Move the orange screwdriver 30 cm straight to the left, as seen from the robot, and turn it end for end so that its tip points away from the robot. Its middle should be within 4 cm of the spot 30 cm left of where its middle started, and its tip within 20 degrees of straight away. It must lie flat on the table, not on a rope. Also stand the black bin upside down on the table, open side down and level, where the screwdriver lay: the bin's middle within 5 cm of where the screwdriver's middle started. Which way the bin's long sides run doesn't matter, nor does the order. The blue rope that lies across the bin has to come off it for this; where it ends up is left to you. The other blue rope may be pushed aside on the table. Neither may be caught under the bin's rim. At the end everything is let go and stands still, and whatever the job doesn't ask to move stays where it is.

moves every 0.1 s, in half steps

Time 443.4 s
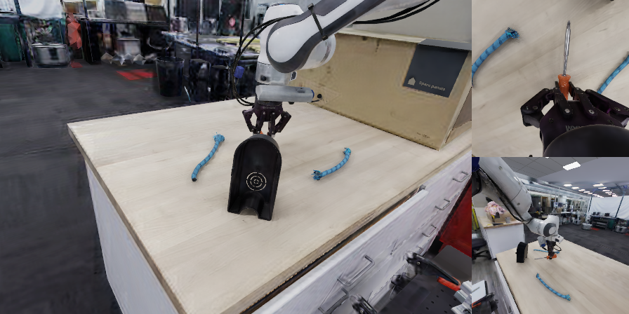C528 R528591431500600498401499485029e606473357

R497506501
R497506501
R497506501
R497506501
R497506501
R497504501
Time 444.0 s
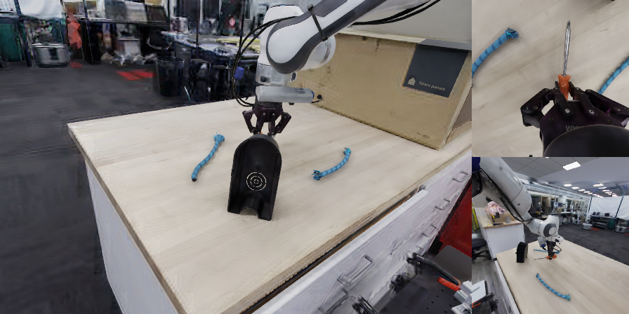C528 R528592430500600498401499484029e606473357

R496502503
R496500503
R496500503
R498500504
R487498495502484501490
R475496487502466501490
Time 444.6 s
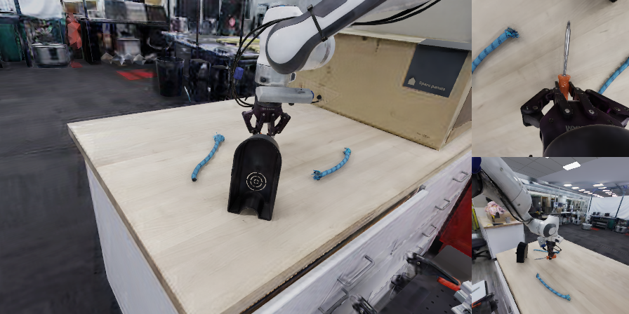C528 R527592430500600497402499481029e606474357

R468494479502454501490
R467494476503448499490
R469494477504444497490
R473494479504442497490
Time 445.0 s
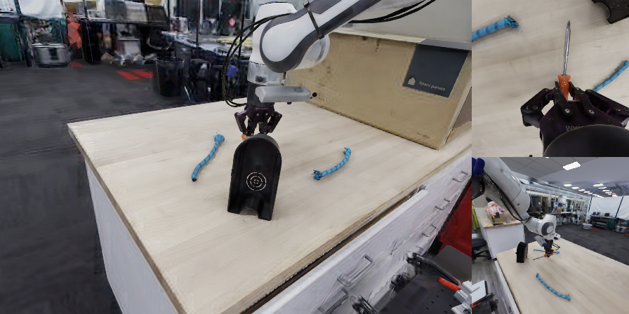C528 R521590425498600497410497456029e605474357

R475496478505442496490
R476496476503442495490
R476496476503442495490
R476494476503442495490
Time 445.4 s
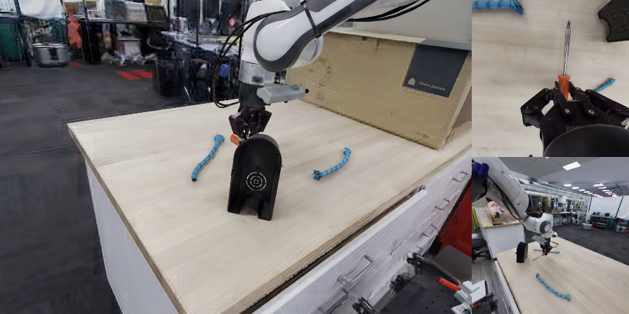C528 R516589420498600497427497432029e604474357

R476494476503442495490
R476496476505442496490
R476496476505442496490
R476496476505442496490
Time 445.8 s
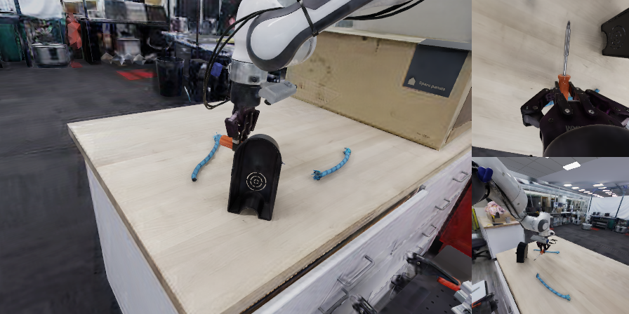C528 R511589416498600497446497416029e603474357

R477496474505442496490
R476496473505442496490
R476498473505442496490
R476498473505442496490
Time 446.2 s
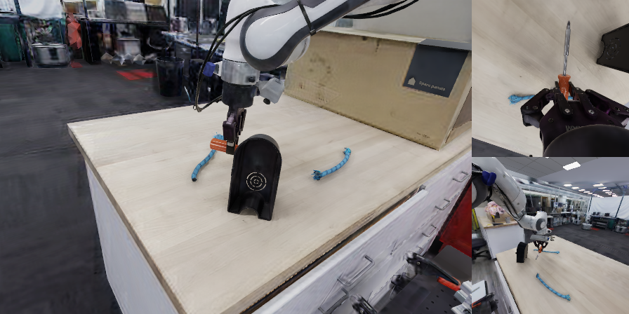C528 R506588410498600497476497403029e602474357

R475498475505442496490
R475498475506442494490
R473498474506442494490
R474500473505442496490
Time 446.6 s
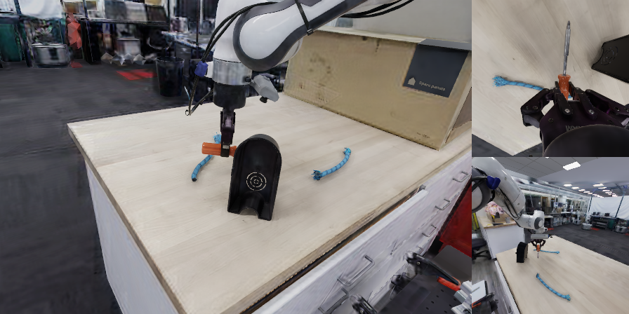C528 R501587404499600497505498400029e601475357

R472500472505442496490
R472502472505442496490
R472502472505442496490
R472502472505442496490
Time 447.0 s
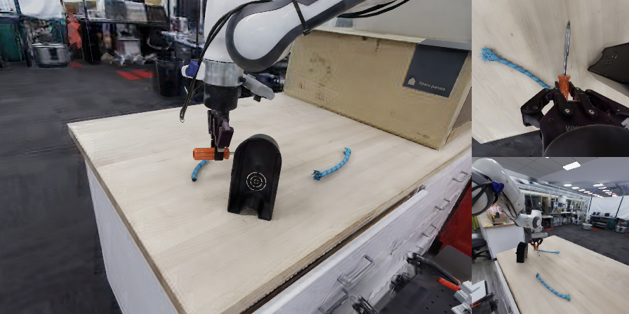C528 R497587399499600497533498406029e599476357

R472502472506442497490
R471502473506442497490
R472504472506442497490
R472504472506440497490
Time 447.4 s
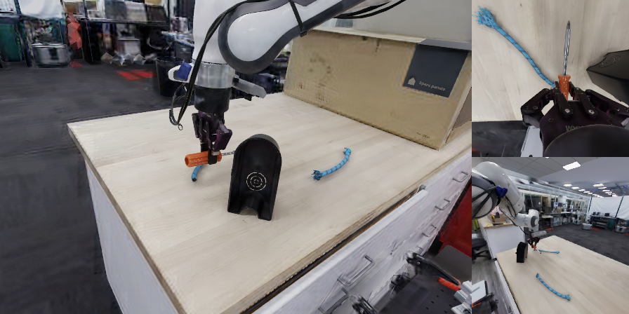C528 R492586393500600498559498419029e598478358

R472506472506440497490
R472506472506442497490
R472508472506442497490
R472508472506442497490
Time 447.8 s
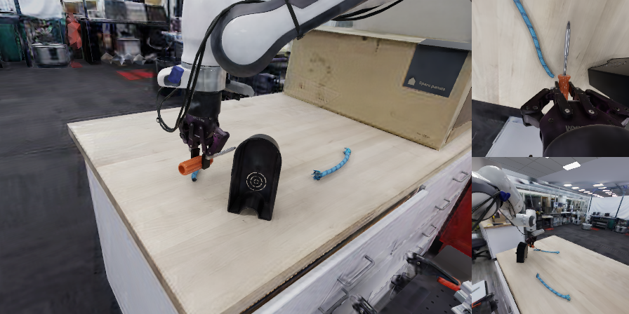C528 R488587387500600498580499440029e596479358

R474510473506442497490
R474510473504442497490
R474512473504442497490
R474512473505442498490
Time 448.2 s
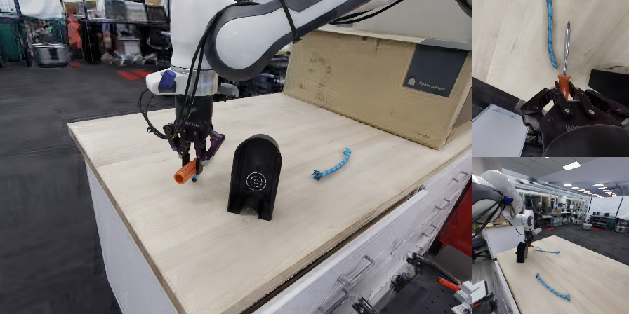C528 R484588382500600498594499465029e594481359

R474514473505442498490
R472514472505440498490
R475514471506440497490
R474516473505440498490
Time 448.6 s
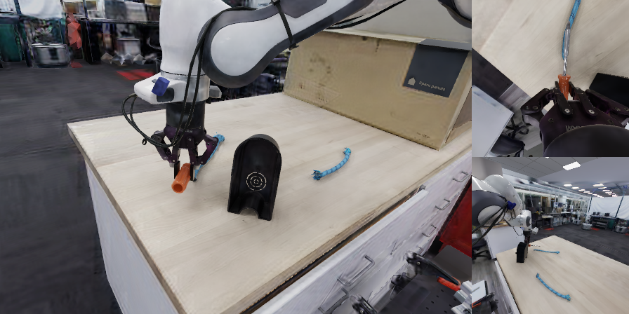C528 R480589377500600499600500494029e592483360

R475518471505442498490
R475518471505442498490
R477520472505442498490
R476522473505442498490
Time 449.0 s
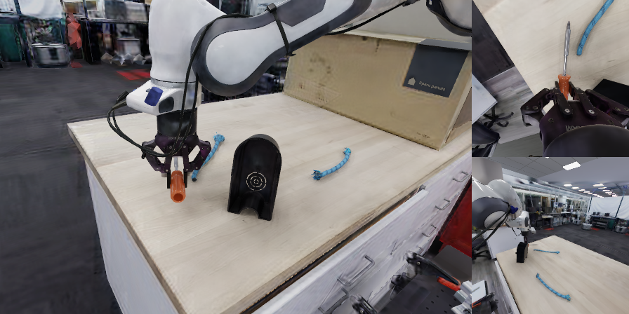C528 R477591372500600499597501523029e590486361

R478524477505448498490
R483526482505456498490
R486524488505466498490
R490524493505476498490
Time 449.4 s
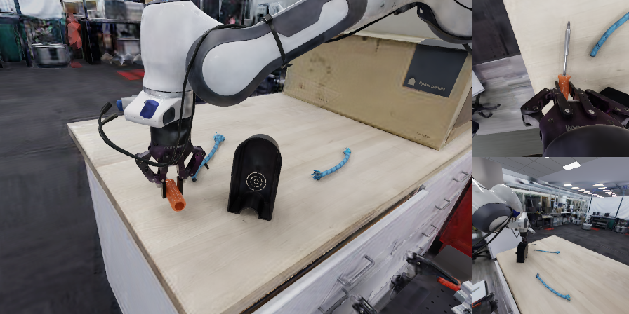C528 R475595368500600499591501542029e588488362

R490522497505484498490
R492522498505488498490
R491524500506490501490
R491524500506490501490
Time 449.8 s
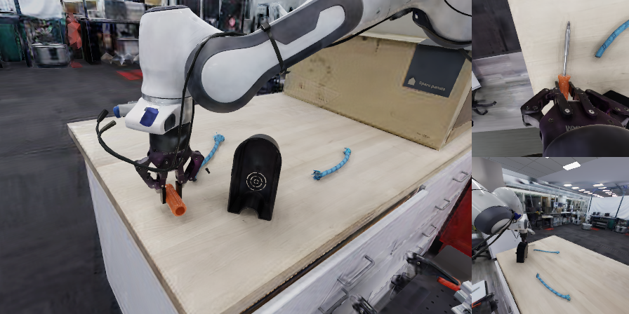C528 R475597367500600498588500547029e587490362

R491520500506492501490
R490514502506494501490
R489510503506494501490
R489508503506496501490
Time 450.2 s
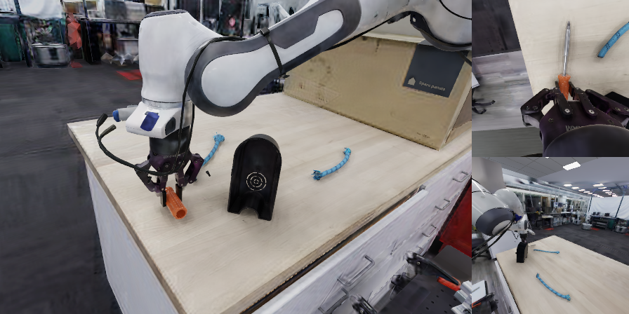C528 R475598367501600498588500548029e587491363

R491508504506496501490
R491508504506496501490
R494508503506496501490
R494506503
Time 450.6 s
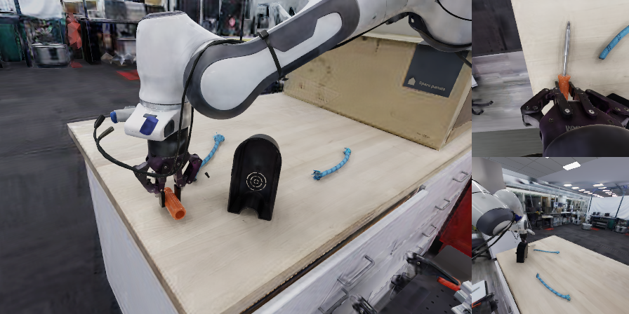C528 R474599367501600500587499550029e586491363

R496504503
hold
hold
hold
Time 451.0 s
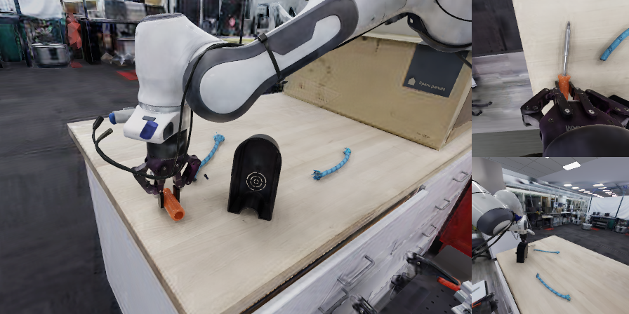C528 R474600368500600501586499550029e586491362

hold
hold
hold
R502498501500502500521
R502498501500502500521
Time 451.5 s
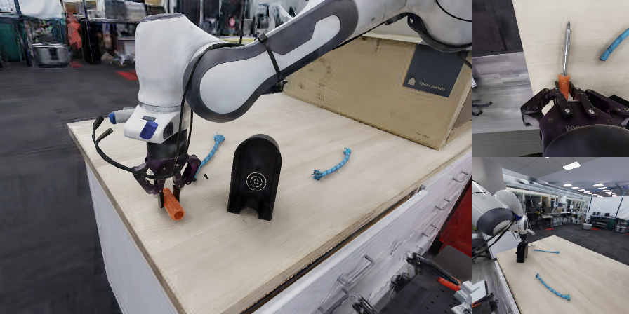C528 R474599368500600501586499550033e586491362

R502498501500502500521
R503498499500502500513
hold
R504500497
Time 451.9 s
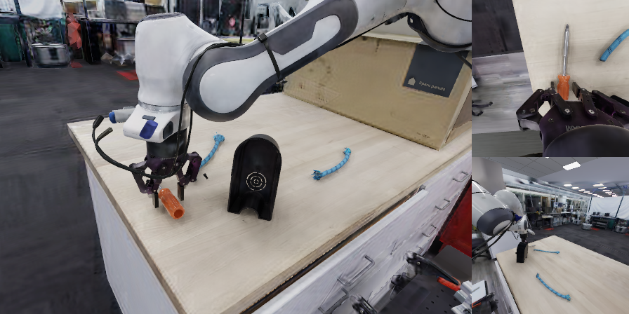C528 R474599368500600501587500550050e586491362

R504500497
R504500497
R504500497
R504500497
R504500497
R504500497
R508466502496502498500
R511432506495504497500
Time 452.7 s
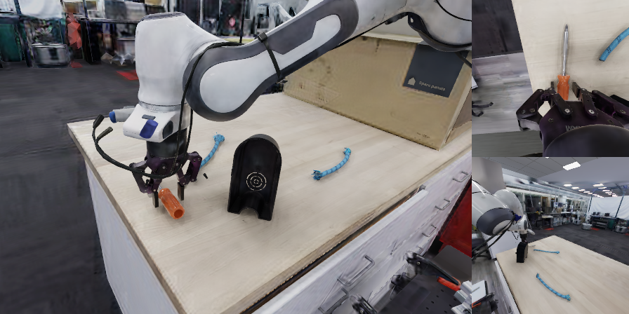C528 R474598368500600501587500549051e586490362

R525400513486510492500
R539380521480516487500
R554376531472520485535
R562378537466524484535
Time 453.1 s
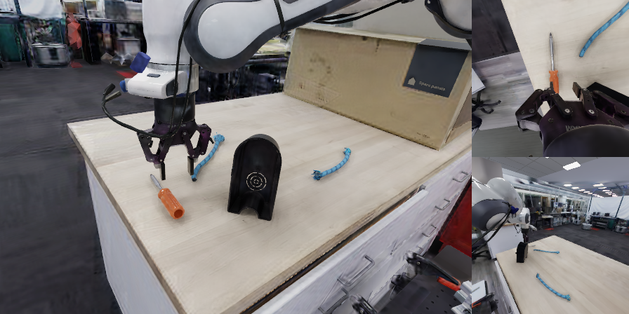C528 R478585371503600495591499541054e590486361

R571388538458526485535
R575394538455526487525
R579404535453526491516
R581410532452526493506
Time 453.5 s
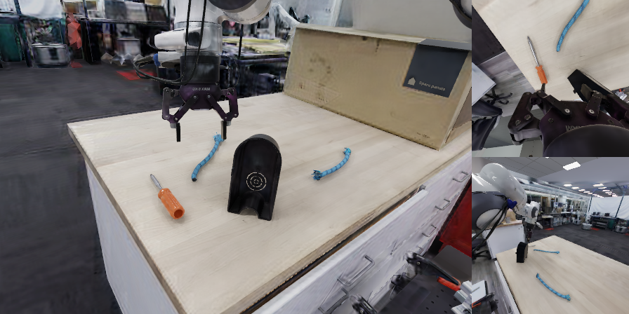C528 R491568379508596474597498523089e599482363

R582422525453524495500
R579430522454522496500
R560448511462514498500
R560458507463516501500
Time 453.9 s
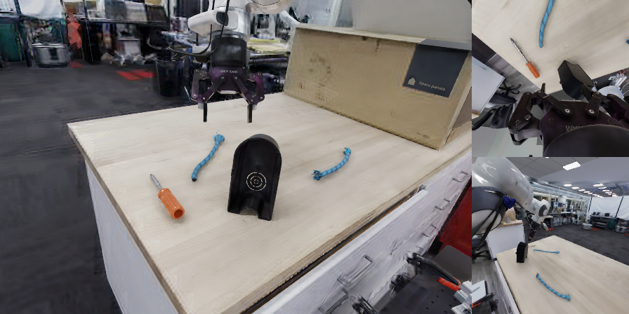C528 R503561385506590456600497508089e607482366

R564464502461518502500
R549470497467514503500
R553482494466516505500
R550492486466516505500
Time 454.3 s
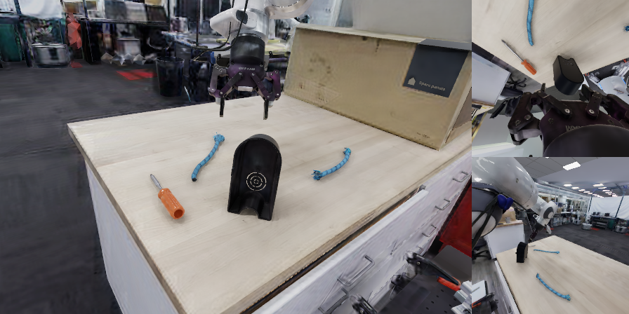C528 R511559387501583444600498498089e613482368

R548496482466514505500
R542500481470512505500
R530500482474510507500
R519500481477508508500
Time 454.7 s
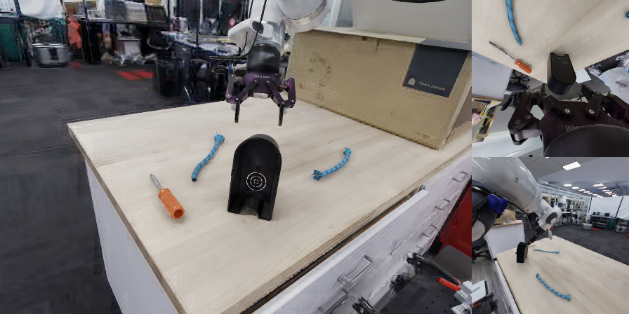C528 R519561387497576435599496490089e619482370

R510498481479508509500
R505498482483506511500
R501496485483506511500
R500496487483506511500
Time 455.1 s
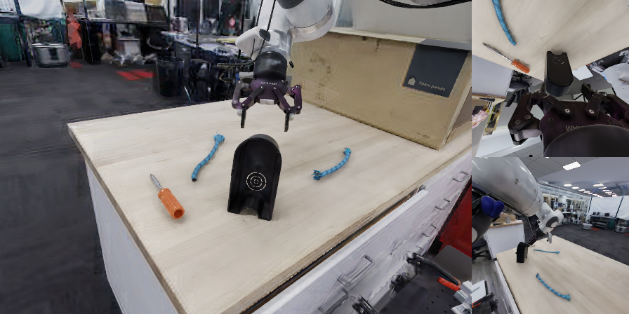C528 R522564385494572431599495487089e623482370

R501496489483506511500
R497492489487504511500
R493488492490502510500
R489484492492500511500
